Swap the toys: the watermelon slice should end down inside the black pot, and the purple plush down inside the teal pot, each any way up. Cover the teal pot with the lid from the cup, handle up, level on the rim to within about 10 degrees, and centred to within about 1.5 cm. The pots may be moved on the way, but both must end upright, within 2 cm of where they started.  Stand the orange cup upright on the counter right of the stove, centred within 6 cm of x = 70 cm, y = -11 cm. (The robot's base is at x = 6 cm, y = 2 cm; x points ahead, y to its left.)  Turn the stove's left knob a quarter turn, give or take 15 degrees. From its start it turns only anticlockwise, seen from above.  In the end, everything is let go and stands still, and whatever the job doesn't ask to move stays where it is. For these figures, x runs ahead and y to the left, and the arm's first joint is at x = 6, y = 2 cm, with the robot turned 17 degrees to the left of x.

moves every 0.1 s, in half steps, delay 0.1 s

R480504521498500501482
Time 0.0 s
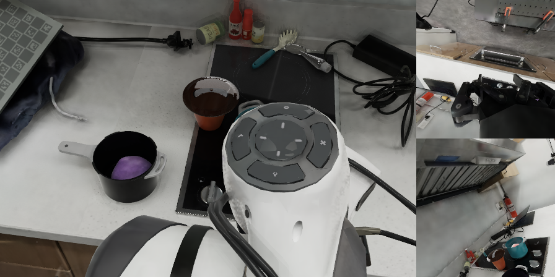C549 R527640318520596522402520500088e480559190

R461508544497500502482
R426516583494500506484
R402520616492500510495
R385524640488500512500
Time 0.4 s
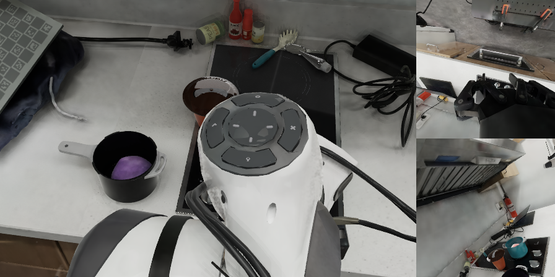C549 R519642324518596521402519499070e482556197

R382528654487502513500
R381530661484502512500
R382532663484502512500
R381532664485502514500
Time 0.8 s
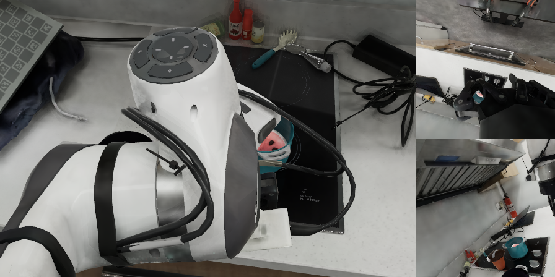C549 R501646343514598516401514497071e485549218

R380532662485502514500
R379532660485502514500
R378530656484504512500
R376528652482504513500
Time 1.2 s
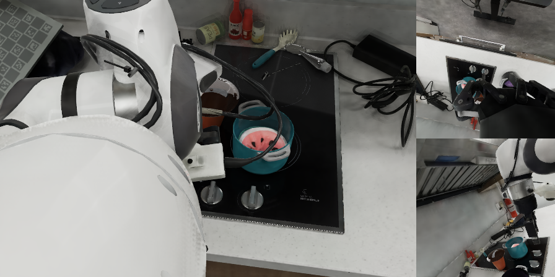C549 R485650362509599512401509495071e486548241

R375528653482504513500
R383526644482502513500
R391524634481502511500
R414518609485504509500
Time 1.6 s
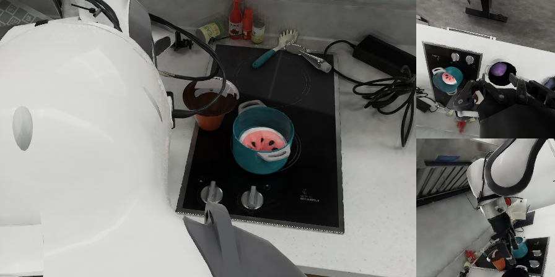C549 R465655384503600506400504494071e484554266

R433512586486504508500
R458504555490504506500
R479496531493504504500
R489492513495504503500
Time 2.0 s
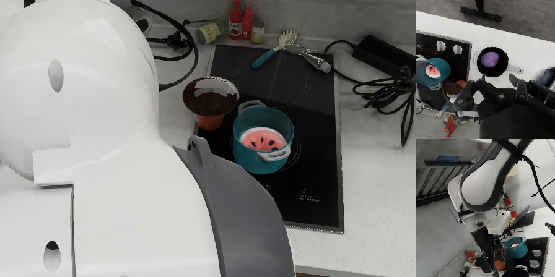C549 R458658395501600502400501494071e483561279

R495488503495504503500
R495488499495504503500
R495490496495504503500
R496494498
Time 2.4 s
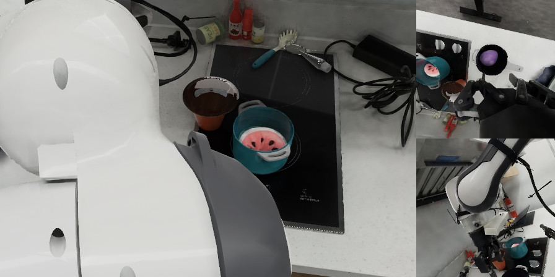C549 R458657395501600501400501495071e483562280

hold
hold
hold
hold
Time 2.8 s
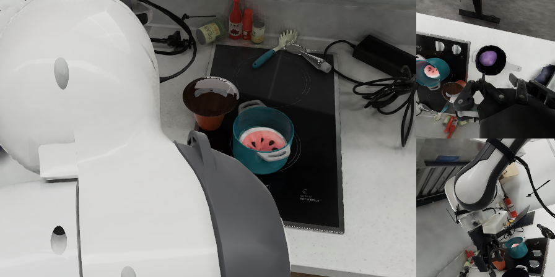C549 R457656395500600500400500496071e483562281

hold
hold
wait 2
R504506495500480500494
R507512489500460500494
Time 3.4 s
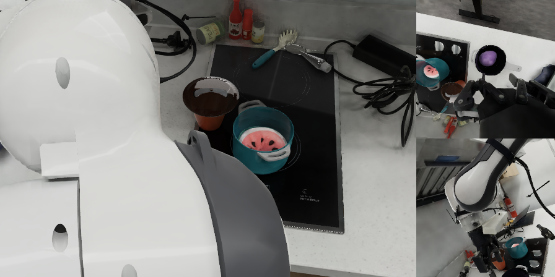C549 R457656395500600500400500495069e483562281

R516526479500426500495
R524538470501402497500
R530546464502384499500
R531548463506376499500
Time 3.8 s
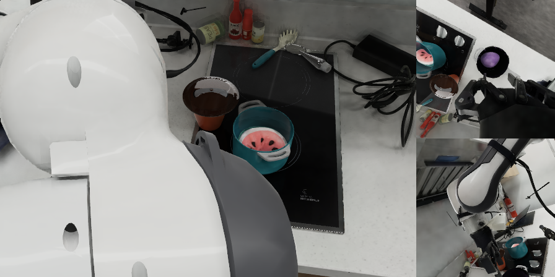C549 R458660392498600497410497457064e484562281

R531542466508384498500
R531536466508392498500
R525542471509422495500
R520552479509450495500
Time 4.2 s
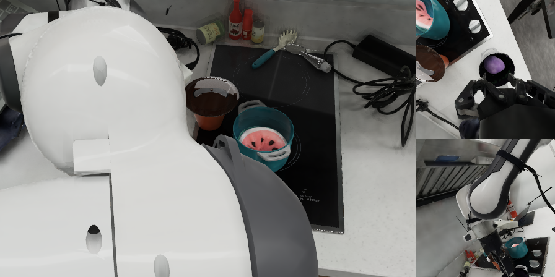C549 R461667388497600496443495418064e486562280

R514564485509472495500
R510572489509482495500
R510568497509488495500
R510562501507490496500
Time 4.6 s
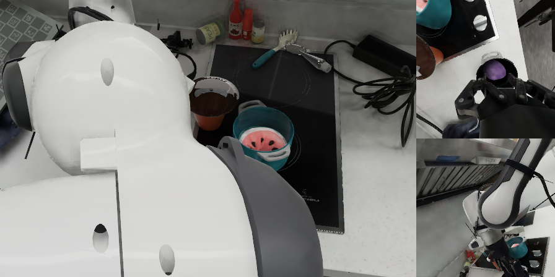C549 R462676386499600497451496413064e487562281

R509540504508492498500
R509522504508492498500
R510510506508492498500
R509504504507492496500
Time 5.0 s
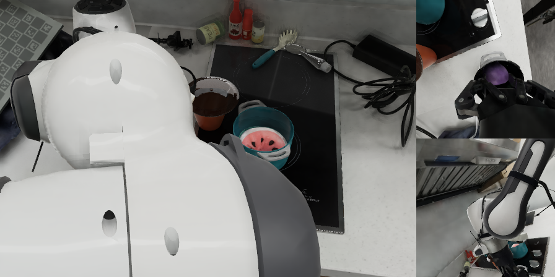C549 R462681386498600496451496413064e487564283

R509504504507492496460
R509504504507492496460
R508504502507494496460
R508504498505496497460
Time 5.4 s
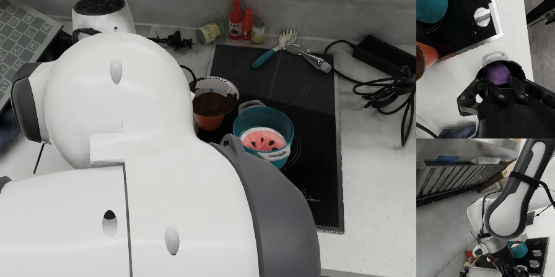C549 R462681388499600499453499412042e487564283

R507504491502498499460
R507502491500500500468
R506502494499500498475
R503502494499500498475
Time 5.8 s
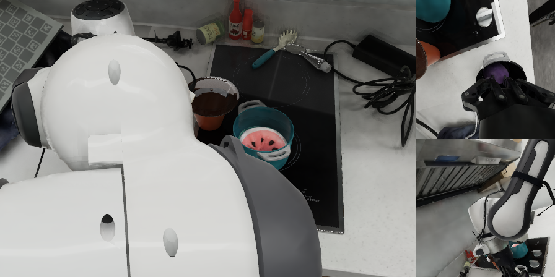C549 R463681387500600500454500411025e487563282

R500502496499500498475
hold
hold
hold
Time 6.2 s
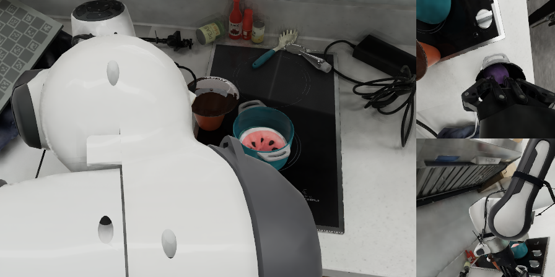C549 R463681387500600500454500411025e487563282

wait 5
R500476493
R502452487
R502420487
R501392490
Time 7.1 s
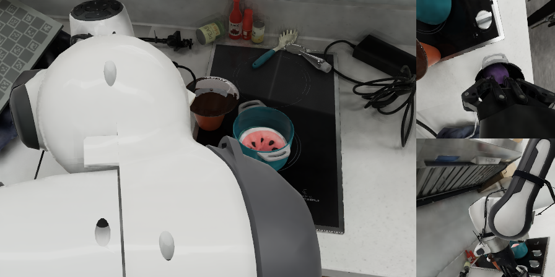C549 R463679386501600500454500411025e487562280

R499372498
R495364508
R497388541499486505490
R500416574499468505490
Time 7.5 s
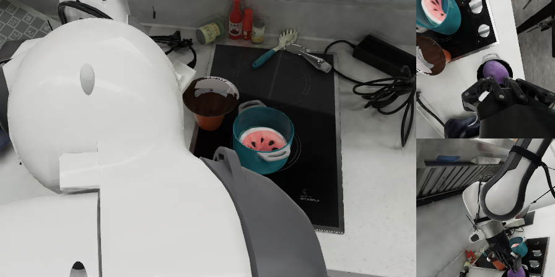C549 R465663386503600501455502411025e486559276

R506452624498448508490
R513478664495434508490
R520498683495430508490
R523508688494430506490
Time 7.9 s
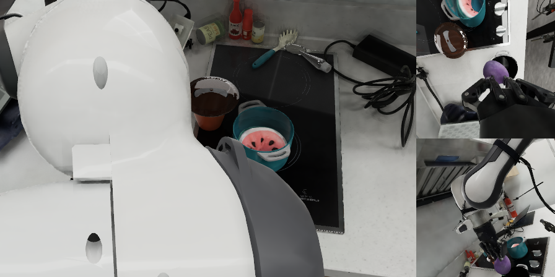C549 R467656400503600501482502402025e487565284

R518528664497442506490
R514540641497452506490
R505566599500470507490
R499586566499482505490
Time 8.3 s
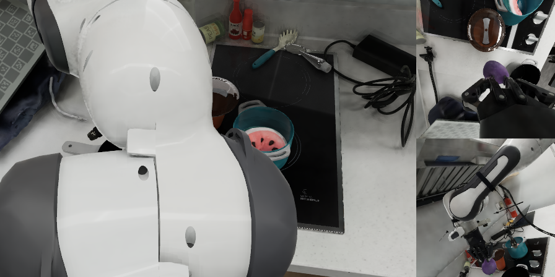C549 R470662417503600500506500400025e488580299

R498592540499490505490
R498584532501494506490
R497566530506496506490
R500550528506498506490
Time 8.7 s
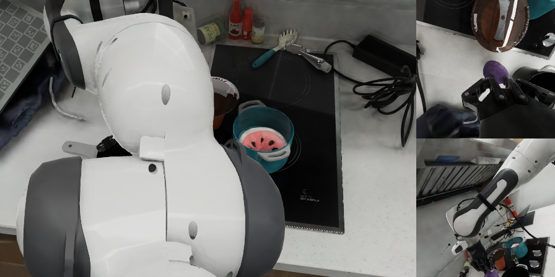C549 R469678420502600497511497401025e487590305

R503526524505498504490
R503508521505498504490
R503498521506498503540
R503498521506498503540
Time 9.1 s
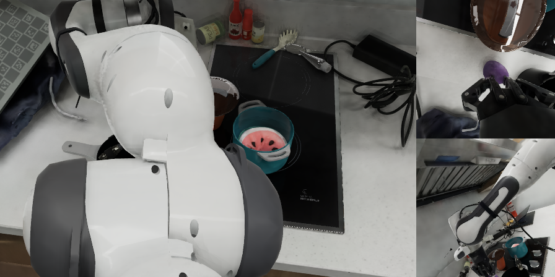C549 R469682421501600497511497401025e488592306

R504498519505498504540
R503498517504498502540
R504498514504500502535
R503500512502500503526
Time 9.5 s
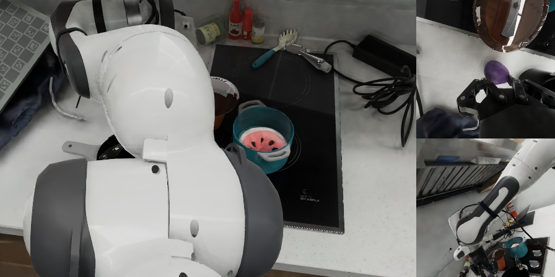C549 R469681422501600499511499401062e488592306

R502500511502500503516
R500498507501500502507
R496498505
R495498503
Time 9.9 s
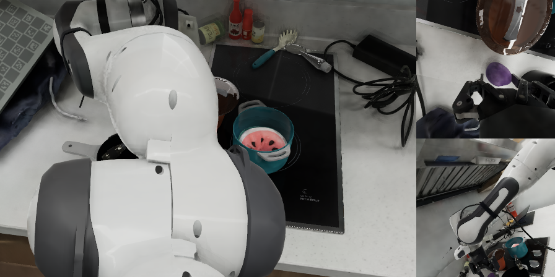C549 R470681423500600500511500401078e488592307

R496498500
hold
hold
R502500496
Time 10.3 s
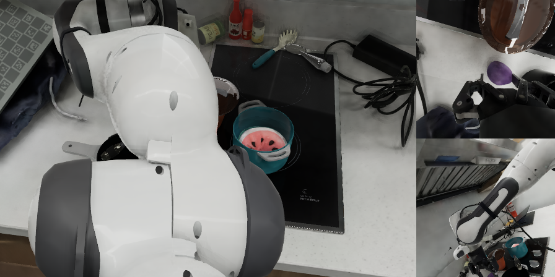C549 R469681424500600500511500401078e488593307

R502500496
R502500496
R502500496
R502500496
R502500496
R502500496
R502500496
R502500496
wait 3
R500474493
R502452487
R504414486
R504384486
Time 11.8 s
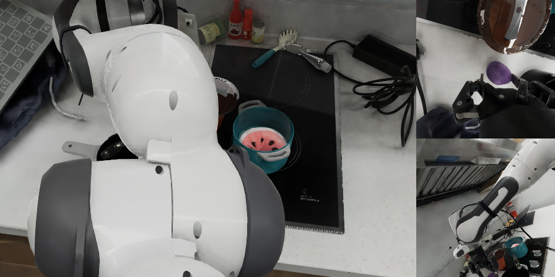C549 R470679423501600500511500401078e488592306

R526376480
R547382474502500503500
R583420467505498504467
R609454461506498506467
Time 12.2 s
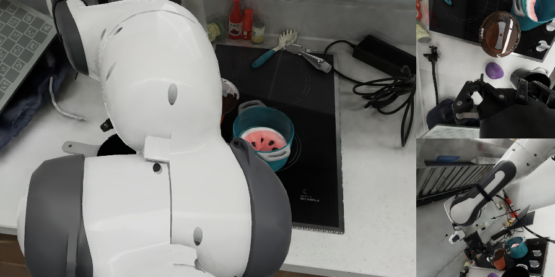C549 R477661423503600502511502401076e491585302

R630484444507498508470
R639498436510498508480
R642502430511498507490
R641498424513498506500
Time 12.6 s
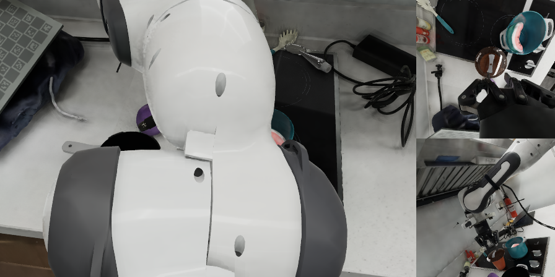C549 R500660417501600504510504401045e499577295

R624496427513498506500
R610494430512498505500
R580494443509498504500
R555494456509498504500
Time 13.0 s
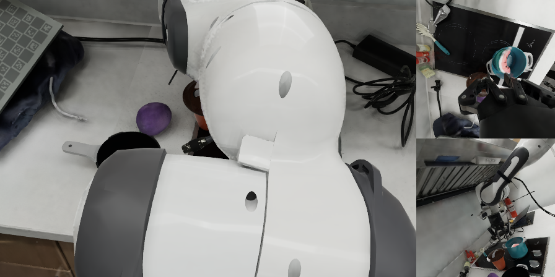C549 R521660409500600507511507401045e505570288

R522494471509498504500
R501494483508498502500
R491494489506498503500
R489494493506498503500
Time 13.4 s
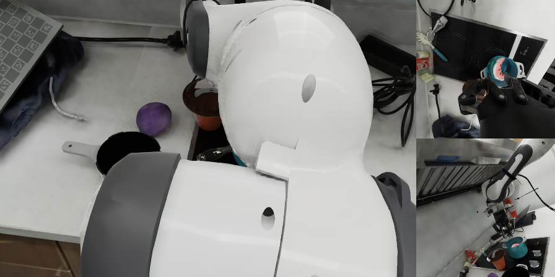C549 R525660406500600508511508401045e507568285

R490494494506498503500
R488494495506500503500
R491496493
R496496493
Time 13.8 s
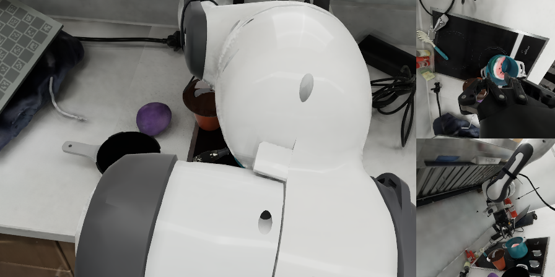C549 R523659406499599510511510401045e506567284

R500498496
hold
hold
R499504503
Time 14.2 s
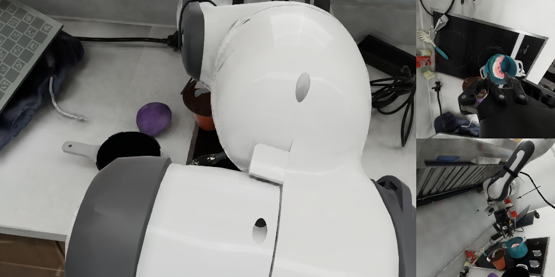C549 R523658405499599511511511401045e506566282

R499502503
R500502504
R500502504
R500502504
R500500504
R500500504
R499520503500494500500
R497538502500488500500
R497558502500490500500
R498570501500492500500
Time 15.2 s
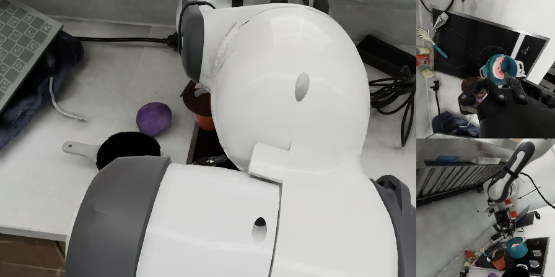C549 R523662405498599511515511402045e506566283

R500574500
R501572502
R503568501
R503564501
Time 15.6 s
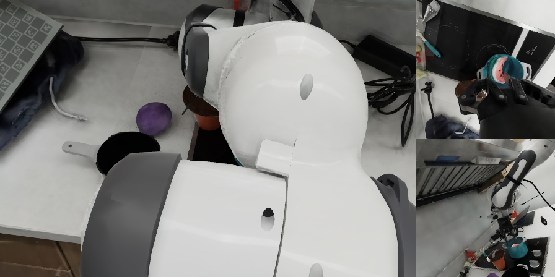C549 R522672405497599511516511402045e507569285

R503554501
R504546502
R505530501
R505518501
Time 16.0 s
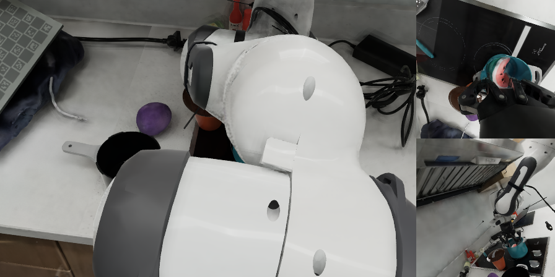C549 R522679405496599511516512402045e508570287

R505508501
R505504501
R505504501500498496460
R503504501499500498460
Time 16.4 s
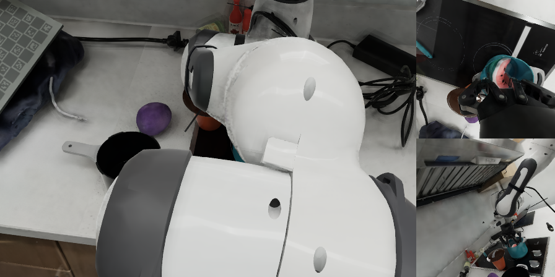C549 R523679405497599511516511402043e508571288

R501504502499500498460
R500504500500502500467
R500504500500502500477
R498504501500502500487
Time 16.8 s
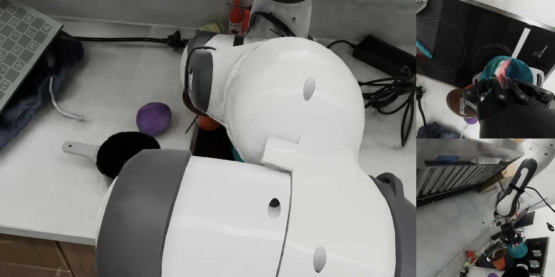C549 R523679405498599511517511402014e508571288

R498504501500502500487
R498502501500502500487
hold
hold
